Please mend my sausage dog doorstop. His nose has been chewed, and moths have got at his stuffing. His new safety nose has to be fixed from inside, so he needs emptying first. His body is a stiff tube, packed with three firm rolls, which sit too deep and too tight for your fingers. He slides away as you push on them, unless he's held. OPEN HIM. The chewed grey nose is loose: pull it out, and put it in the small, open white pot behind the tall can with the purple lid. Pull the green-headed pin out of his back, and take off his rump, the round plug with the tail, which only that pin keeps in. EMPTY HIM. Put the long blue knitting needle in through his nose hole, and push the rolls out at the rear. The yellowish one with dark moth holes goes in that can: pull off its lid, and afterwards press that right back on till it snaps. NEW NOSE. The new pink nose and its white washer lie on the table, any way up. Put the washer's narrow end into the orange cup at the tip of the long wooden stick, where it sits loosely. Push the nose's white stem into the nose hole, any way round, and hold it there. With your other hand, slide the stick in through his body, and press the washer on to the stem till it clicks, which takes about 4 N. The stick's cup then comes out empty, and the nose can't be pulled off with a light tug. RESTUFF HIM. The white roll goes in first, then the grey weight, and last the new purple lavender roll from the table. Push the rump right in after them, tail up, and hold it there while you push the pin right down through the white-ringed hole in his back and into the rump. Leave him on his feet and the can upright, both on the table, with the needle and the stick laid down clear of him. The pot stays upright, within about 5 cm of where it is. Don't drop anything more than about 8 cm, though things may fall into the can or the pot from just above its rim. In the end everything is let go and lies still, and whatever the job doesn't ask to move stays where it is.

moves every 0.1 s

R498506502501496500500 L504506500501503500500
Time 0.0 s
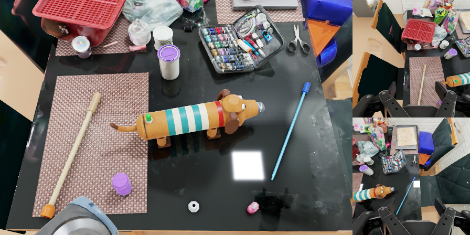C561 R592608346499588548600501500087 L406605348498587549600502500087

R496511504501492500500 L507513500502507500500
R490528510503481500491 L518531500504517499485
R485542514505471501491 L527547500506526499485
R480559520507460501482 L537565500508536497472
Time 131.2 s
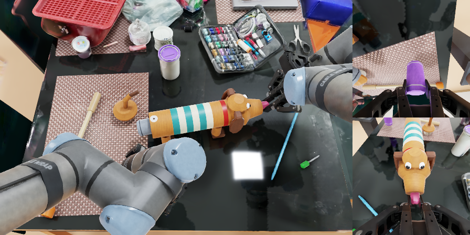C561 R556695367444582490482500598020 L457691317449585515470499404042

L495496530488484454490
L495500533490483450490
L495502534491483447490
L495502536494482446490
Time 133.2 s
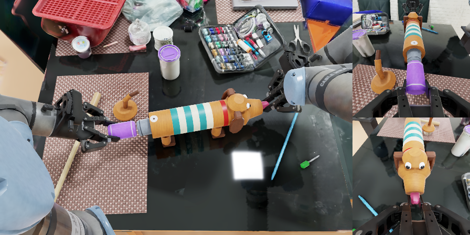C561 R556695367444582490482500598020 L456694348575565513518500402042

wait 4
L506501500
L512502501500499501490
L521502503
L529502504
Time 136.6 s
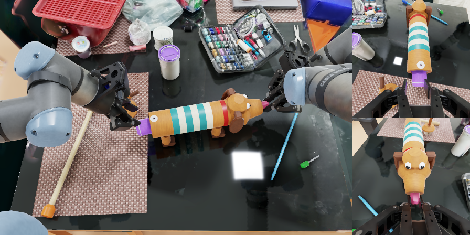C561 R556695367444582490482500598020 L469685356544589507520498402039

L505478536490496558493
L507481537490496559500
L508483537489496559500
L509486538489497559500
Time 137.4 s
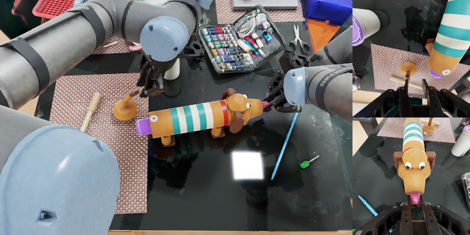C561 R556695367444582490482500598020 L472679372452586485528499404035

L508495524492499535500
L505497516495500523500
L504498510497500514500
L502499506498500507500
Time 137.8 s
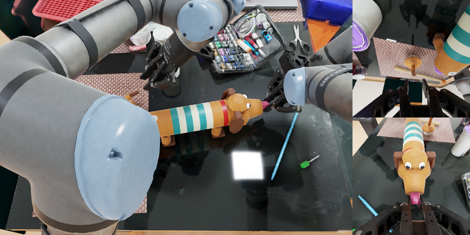C561 R556695367444582490482500598020 L474679376434572480529500404035

L501499503499500504500
L501499502
hold
hold
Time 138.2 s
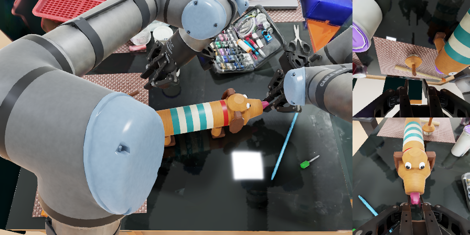C561 R556695367444582490482500598020 L474678377432570479529500404035

hold
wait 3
L495505498
L490510497
L480519493
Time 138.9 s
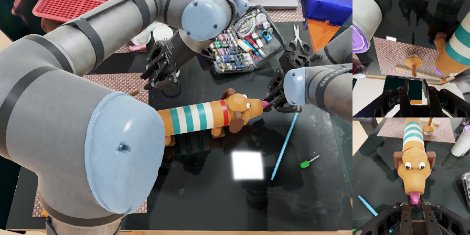C561 R556695367444582490482500598020 L473680377432570479529500404035

L472527491
L466532490
L463536489
L465533489
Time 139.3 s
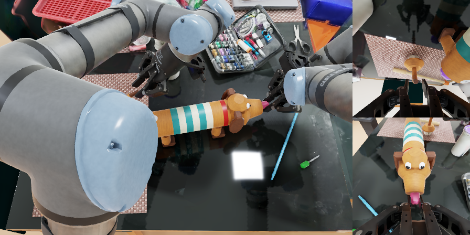C561 R556695367444582490482500598020 L466687375432570479529500404035

L469530490
L474525492
L478521493
L484514495
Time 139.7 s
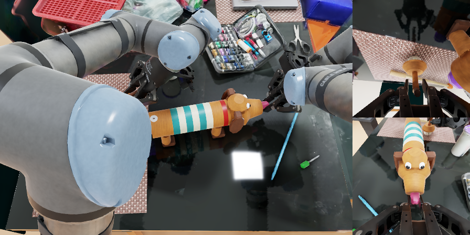C561 R556695367444582490482500598020 L459694373432570479529500404035

L489509497
L494504498
L497501499
L498500499500501500465
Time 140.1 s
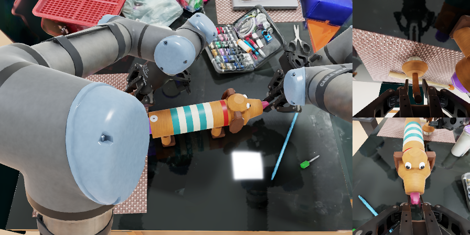C561 R556695367444582490482500598020 L458695372432570479529500404035

L499499500500501500464
L499499500500501500465
hold
L500499500500500500481
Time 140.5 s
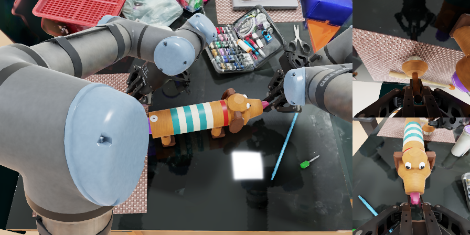C561 R556695367444582490482500598020 L457695372432570480528500404015

L500500500500500500485
L500500500500500500485
L500493500500500499485
L500487499
L498473495503500491490
L497461491505501483490
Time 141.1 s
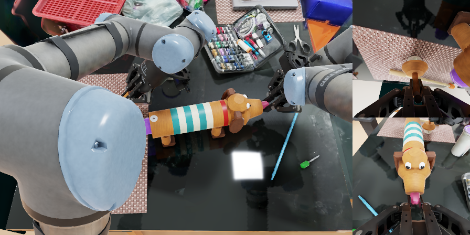C561 R556695367444582490482500598020 L457692372433572481528500404015

L494452485508502471490
L492447479511502460490
L488451471513503453490
L486456465514504448490
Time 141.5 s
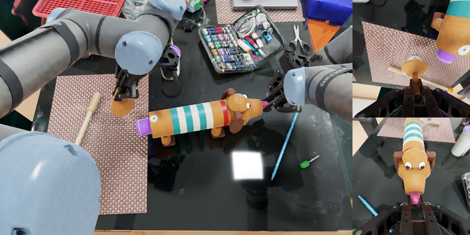C561 R556695367444582490482500598020 L455680367458590487527499404015

L483470458515504446490
L481481453515505445490
L482498455515504444490
L484512458515504444490
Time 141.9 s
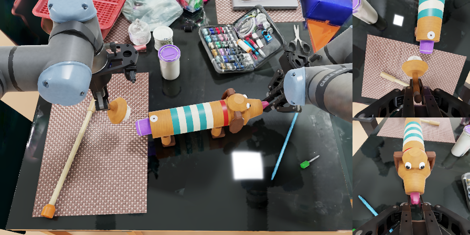C561 R556695367444582490482500598020 L450675355503600498523498403015

L489529468515504444490
L493542476515503443490
L497547485513502447490
L500548490512502451490
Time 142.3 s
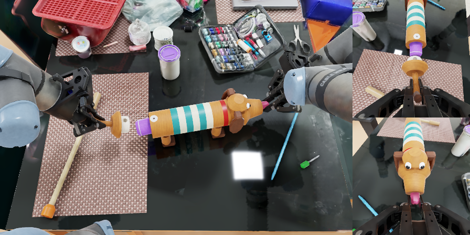C561 R556695367444582490482500598020 L448685348547588507519498402015

L506536496509501463490
L511525499507500474490
L510514501504499485490
L508508501502499492490
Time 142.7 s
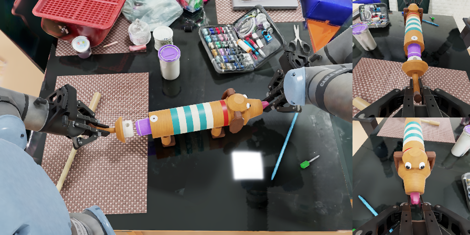C561 R556695367444582490482500598020 L449692347568573512518500402015

L505504501501500496490
L503502500
hold
hold
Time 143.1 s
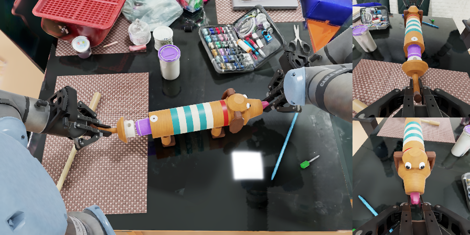C561 R556695367444582490482500598020 L450692348569571513518500402015

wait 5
L503500501
L506500502500499501490
L510500503
L513500503
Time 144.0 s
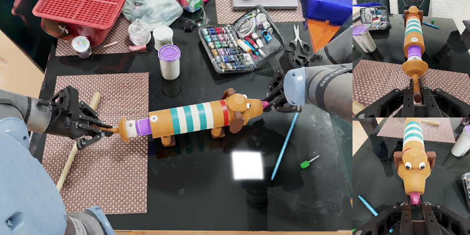C561 R556695367444582490482500598020 L452692348569571513518500402015

L515499503
L516499503
L516499503
L517499503
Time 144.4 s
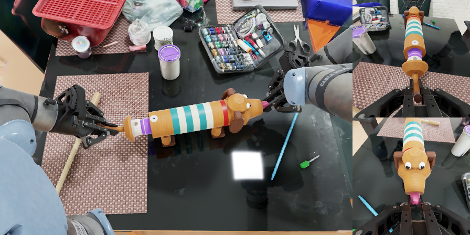C561 R556695367444582490482500598020 L455692349569571513519500402015

L517500503
L517500503
L517500503
L517500503
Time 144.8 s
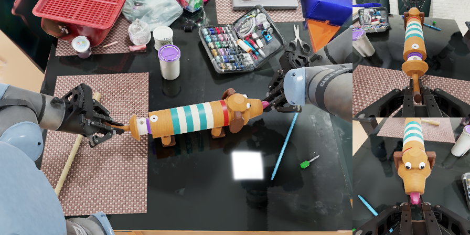C561 R556695367444582490482500598020 L459692349569571513519500402015

L517500503
L517500502
L517500502
L517500502
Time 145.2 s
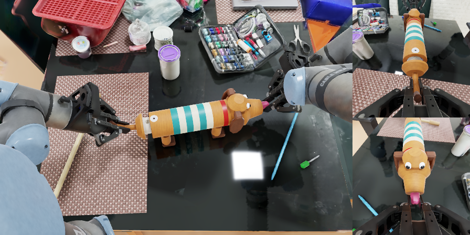C561 R556695367444582490482500598020 L463692350569571513519500402015

L515500502
L514500502
L512500502
L511500502
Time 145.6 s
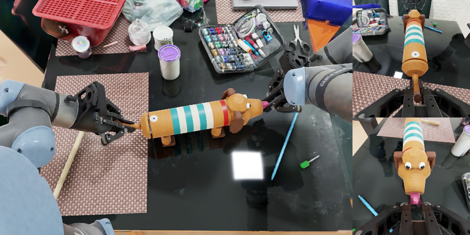C561 R556695367444582490482500598020 L466692351569571513519500402015

L508500501
L506499501
L504499500
L503499500
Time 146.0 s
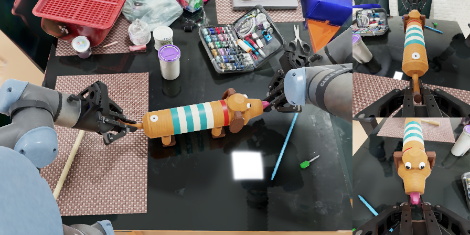C561 R556695367444582490482500598020 L467692351569571513519500402015

L500500500
hold
hold
hold
hold
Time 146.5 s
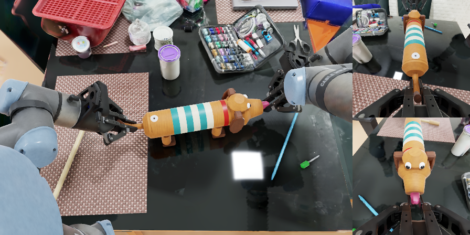C561 R556695367444582490482500598020 L467692351569571513519500402015

hold
R499500500500500500522
R499500500500500500522
R499500500500500500521
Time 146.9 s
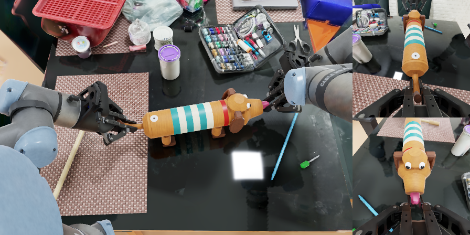C561 R556695367444582490482500598023 L467693351569571513519500402015

R499500500500500500522
R503494501500500500515
R507489501
R515478499501499497500
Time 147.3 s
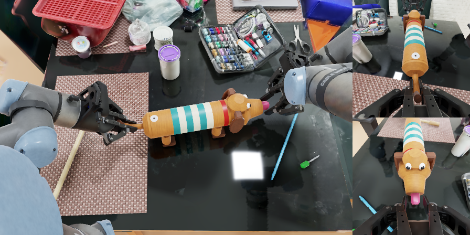C561 R556694367444582489482500598041 L467693351569571513519500402015

R522469497502498494500
R527476483504495484500
R530484470506492474500
R531497457509489464500
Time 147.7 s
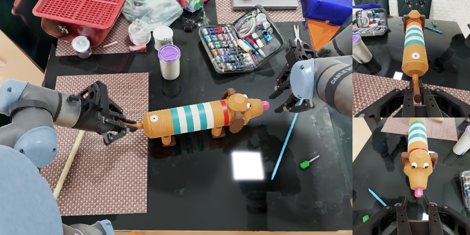C561 R562689364454588490478499598041 L467692351569571513519500402015

R532508446511487457500
R532514441513486454494
R533517439515485452494
R533518439518485452494
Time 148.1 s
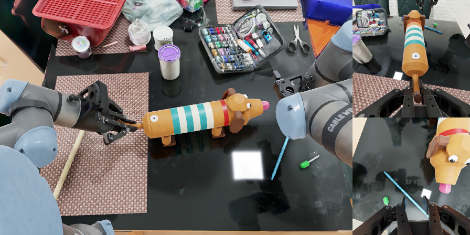C561 R569692349490599496467501594039 L467692351569571513519500402015

R533518439520484451490
R531517443521485455500
R530516447521485458500
R524513459518488467500
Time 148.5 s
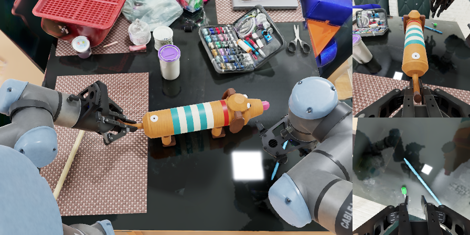C561 R576696334528595513455501590032 L467692351569571513519500402015

R519510470515490474500
R513506482510493484500
R508503490506496490500
R505502496503498495500
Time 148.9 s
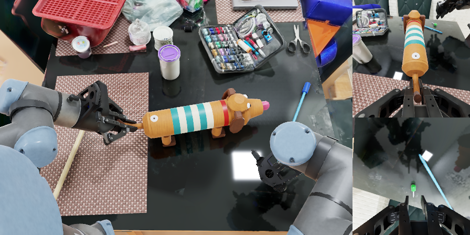C561 R579698329542588524450500586031 L467692351569571513519500402015

R503501498502499497500
R502500499
hold
hold
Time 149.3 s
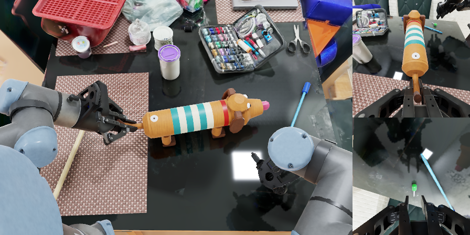C561 R580698328543586526449500586031 L467692351569571513519500402015

hold
hold
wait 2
R500506501
R500511501
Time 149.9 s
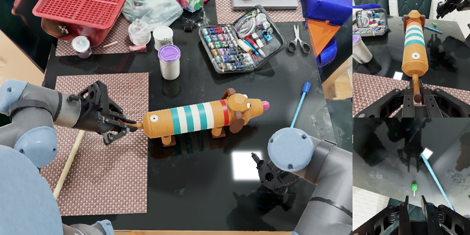C561 R580698328544586526449500586031 L467692351569571513519500402015

R501521502
R503529503
R505531504
R507531505
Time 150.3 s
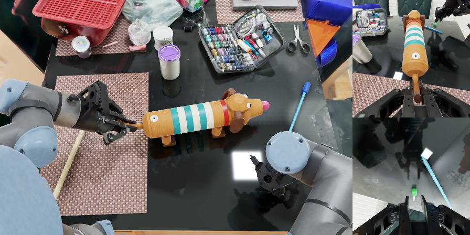C561 R581704329543586526449500586031 L467692351569571513519500402015

R508527505
R509523505
R507516504
R505510503
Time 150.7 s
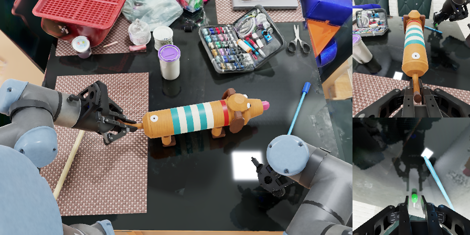C561 R582710330543586526449500586031 L467692351569571513519500402015

R503506502
R501503501
R501501500500499500469
R500500500500499500469
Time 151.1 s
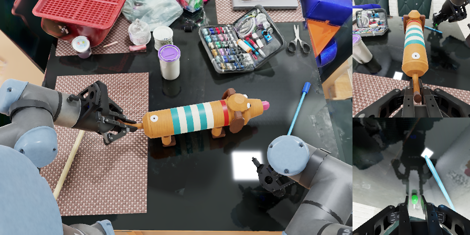C561 R583711331543586526449500586031 L467692351569571513519500402015

R500500500500499500469
hold
R499499500500500500483
R499499500500500500487
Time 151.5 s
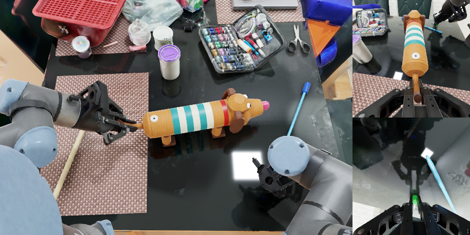C561 R583711331543586526448500586014 L467692351569571513519500402015

R499499500500500500487
R500492500500500500487
R499486500
R493469502498501503490
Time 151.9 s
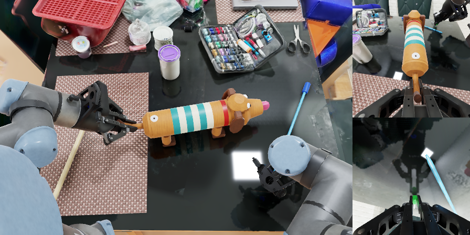C561 R583709330543586526448500586014 L467692351569571513519500402015

R486454503497502506490
R467443507492504514490
R450436511489506521490
R436433514486508527490
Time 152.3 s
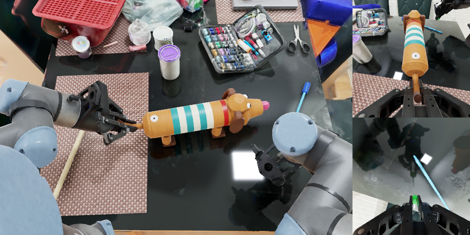C561 R576697332535591520451500587014 L467692351569571513519500402015

R426431517484509531490
R421430518484509533490
R418430519484509535490
R415434520484509536490
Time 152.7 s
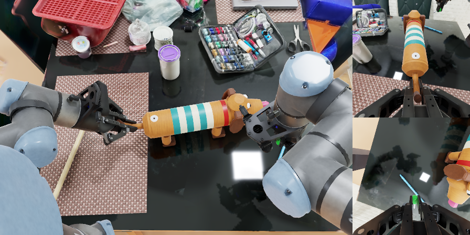C561 R557681336510599505458500591014 L467692351569571513519500402015

R413437521485509536490
R411445522486509536490
R409452523486509537490
R406463524487510537490
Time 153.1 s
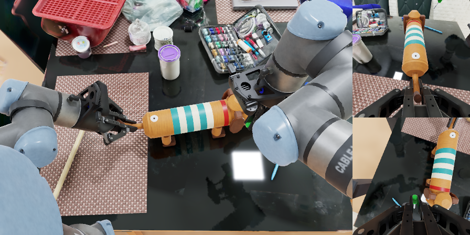C561 R536667340480598493465500594013 L467692351569571513519500402015

R403471525488510537490
R400482526489510537490
R398490526489509538490
R396497526490509538490
